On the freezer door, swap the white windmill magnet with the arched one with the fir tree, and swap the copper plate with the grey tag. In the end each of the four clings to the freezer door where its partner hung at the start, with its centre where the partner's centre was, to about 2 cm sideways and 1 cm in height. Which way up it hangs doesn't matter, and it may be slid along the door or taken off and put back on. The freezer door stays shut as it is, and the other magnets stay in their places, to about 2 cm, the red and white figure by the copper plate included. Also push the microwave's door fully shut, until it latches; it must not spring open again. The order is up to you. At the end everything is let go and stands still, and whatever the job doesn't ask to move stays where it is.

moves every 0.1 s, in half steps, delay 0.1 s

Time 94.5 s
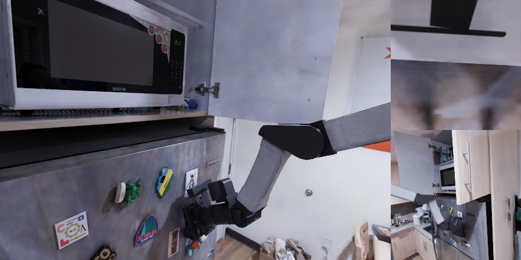C510 R505612411435548558564494577054

R510508492
R517516485498502496500
R534530463
R552540446499502497500
R545532453
R512504453503500507508
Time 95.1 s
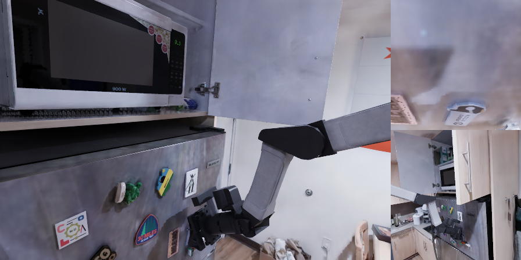C510 R511617404436551557564494577054

R480480454506500513508
R469476441502500516500
R467474456501502513500
R455464485503504514500
R453456510505508515500
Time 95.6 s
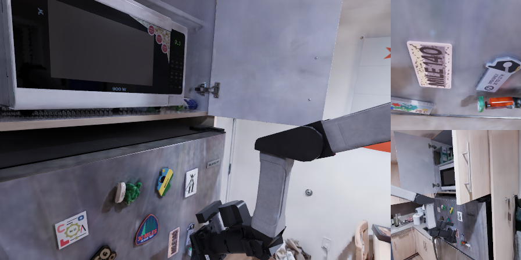C510 R511620390432550553560497580062

R453458517503510514500
R452460514502508511500
R451462516502508511500
R456464516502508511500
R459466519503508509500
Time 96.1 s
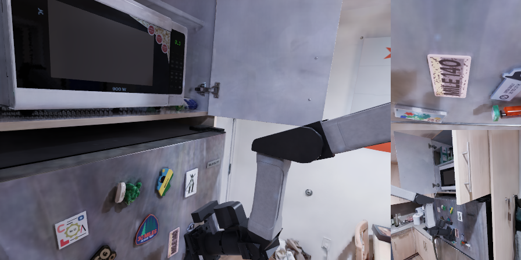C510 R506618388430547553560500580062

R466470516502508508500
R468474512500508507500
R472478510501508506500
R477480513501508506500
R481482514501506503500
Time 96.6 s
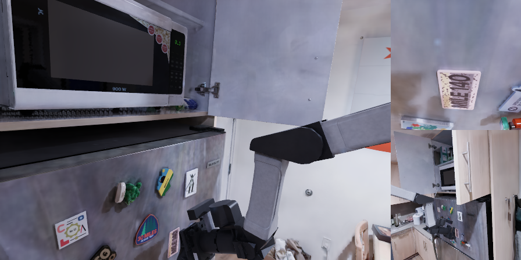C510 R502616388428545554561502579062

R486484514501506503500
R490486512501508503500
R490486512501508503500
R490488512501506503500
R489488509
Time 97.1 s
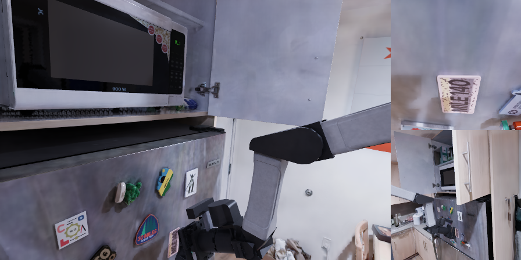C510 R501616389429544555562502578062

R492490509
R495494504
R496496502
R496496502
R497496501
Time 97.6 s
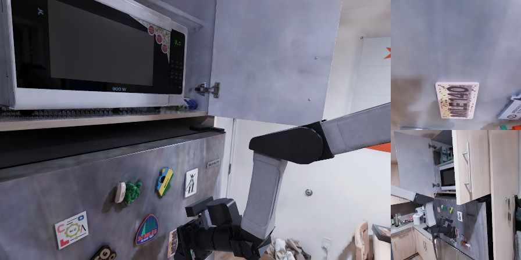C510 R501615390429543557563502577062

hold
hold
R505506496
R506510494
R506510494
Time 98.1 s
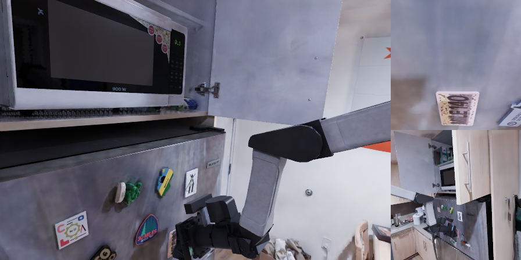C510 R499613391429542557563502577062

R506508494
R505506496
R505506496
R494500506
R486494514
R482492517
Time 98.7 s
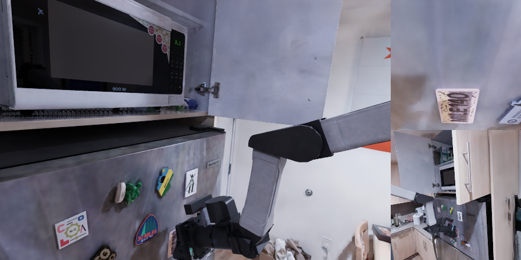C510 R500614391430543556563502577062

R476484522
R478484522
R480486520
R485488516
R483486518
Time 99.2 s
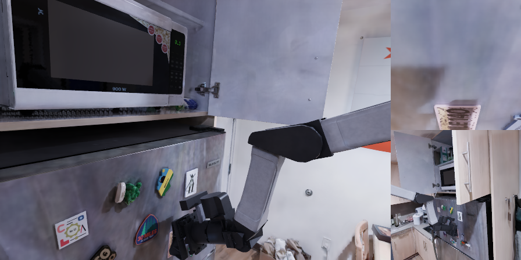C510 R497613393430544556563502577062

R483486518
R482484520
R483484518
R485486516
R490488512
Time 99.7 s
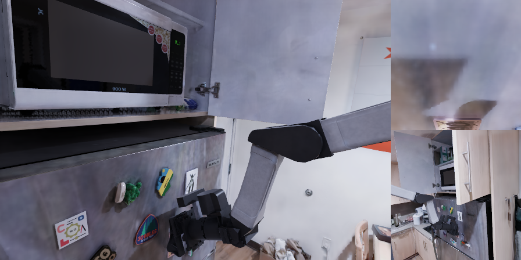C510 R495612395430544556563502577062

R491490511
R492490509
R492490509
R492490509
R492490509
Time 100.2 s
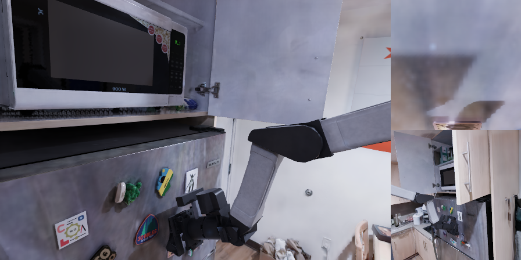C510 R494612395430544556563502577062

R496492507
R499498504
hold
hold
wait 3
R501502498500500500467
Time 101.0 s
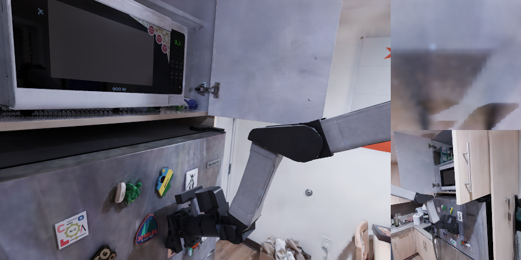C510 R493610396429543556563502577062

R501502498500500500467
R501502498500500500481
R503502499500500500490
R503502499500500500490
R503502499500500500490
R512514489497500498490
R523524479496500495490
R543530464497500498490
R561534447500500500490
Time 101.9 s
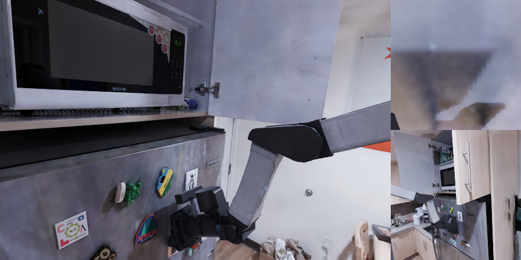C510 R493610396429542556563503578040

R586514468496500502490
R589476503494500508490
R572424555496500517490
R544378601504502527490
R499378593513498528490
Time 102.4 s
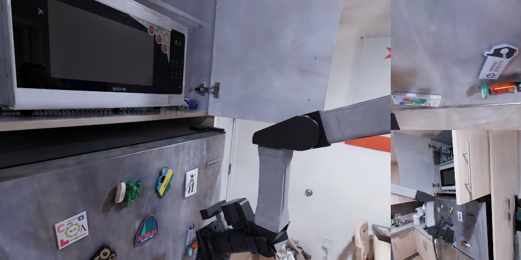C510 R515617389434554552565508575040

R491386583511492527490
R509410563503490521490
R526430558493490514490
R534434575490492512490
R522450558492494509490
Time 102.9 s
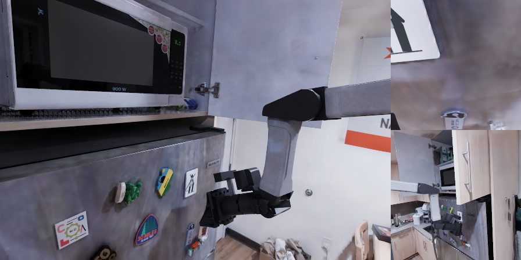C510 R518599408427543554565515575040

R500464529494492506490
R485478505498492503490
R478486490498490503490
R481486492499492502490
R482484498501494503490
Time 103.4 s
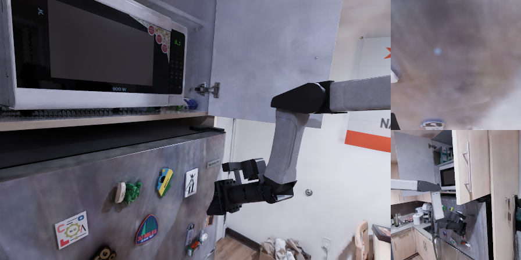C510 R522596414427543553565519574040

R486484500
R488484504
R492488504
R498492503
hold
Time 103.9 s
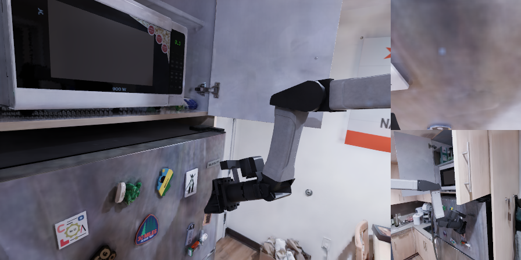C510 R520594414425542551562519576040

hold
R504504498
R504504498
R504504498
R504504498
R504504498
R504504498
R502504497
R502504497
R495496511
R487490523
R482488531
R481484536
R484486532
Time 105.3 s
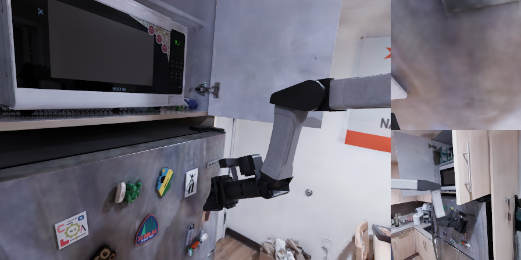C510 R518592416425541551562519576040

R487494523
R491498518
R491498518
R493500514
R495500511
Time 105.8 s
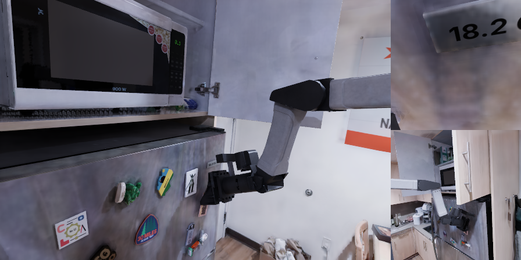C510 R516590420424540552562519576040

R496502509
R496502509
R495500511
R494498513
R495500511
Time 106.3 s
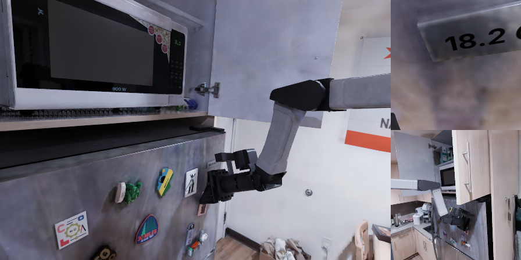C510 R516590421425540552562519576040

R497502508
R499506504495500497490
R499506504
R499506504
R499506504495500497490
R499506504
R499506504
R499506504
R499506504
R498506503
R499506504
R499506504
R499506504495500497517
R498506503495500497517
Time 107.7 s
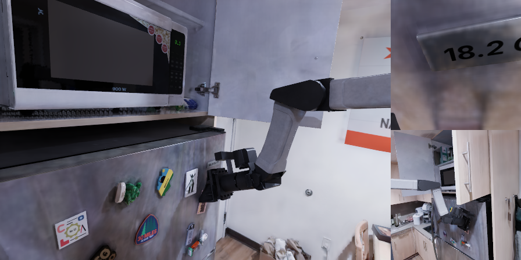C510 R515589422424540552562519576041

R498506503495500497513
R500500500500500500500
R500500500
hold
hold
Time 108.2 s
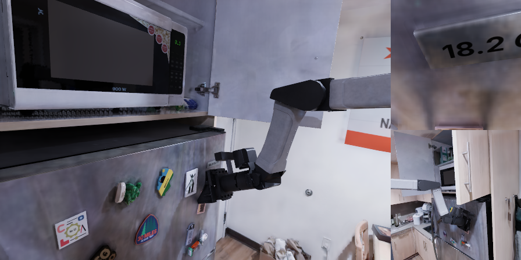C510 R515589421424541551561520576056

R503508495499502497500
R508516491496504495500
R522526467498502496500
R536536442
R537536440
R534506441505502496517
R525472447514502497517
R525456440516502494508
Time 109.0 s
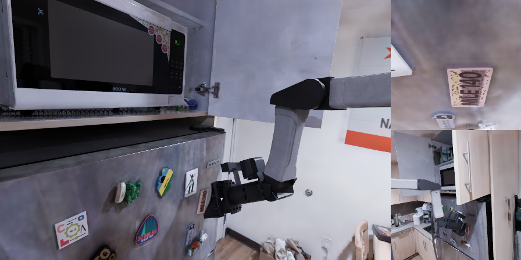C510 R522596408426547548562522575070

R509428436523500491500
R499408430527500489500
R489396423528500487500
R484394422529502488500
R489400423528504487500
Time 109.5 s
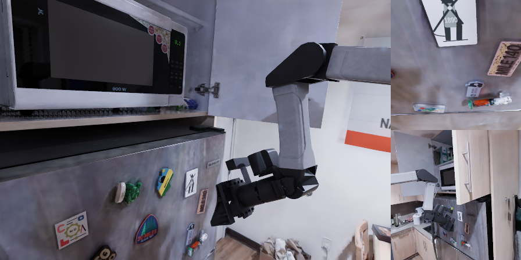C510 R525585386429552546561513579074

R497408421524508485500
R504438457520510492500
R508464496517510497500
R509486523512512500500
R518496524507512497500
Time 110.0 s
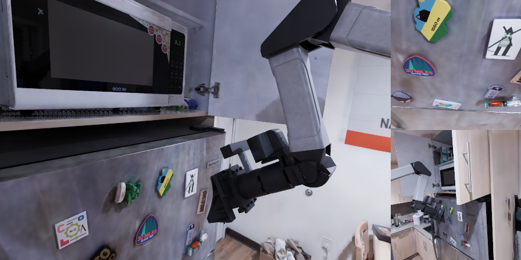C510 R521571371430552549558502581074

R517498518506510499500
R515498517504508498500
R513498513504506498500
R510500507
R504500501
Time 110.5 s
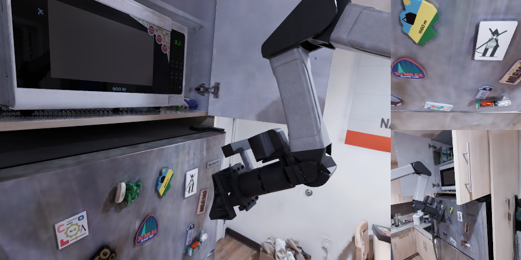C510 R523571374433552553562500578074

hold
hold
hold
hold
hold
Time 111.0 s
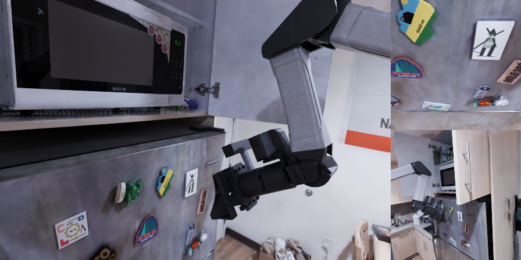C510 R524571374433551554562499578074

hold
hold
hold
hold
hold
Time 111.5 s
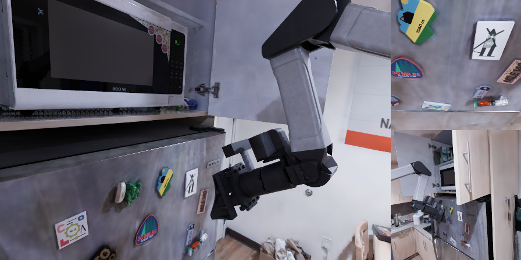C510 R524571374433551554562499578074

hold
hold
hold
hold
hold
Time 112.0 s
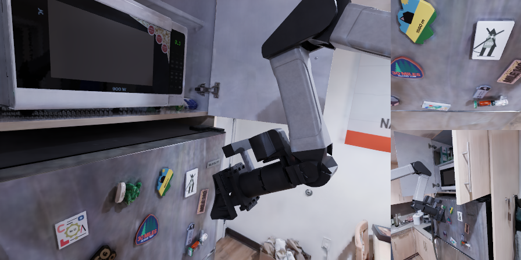C510 R524571374433551554562499578074

done
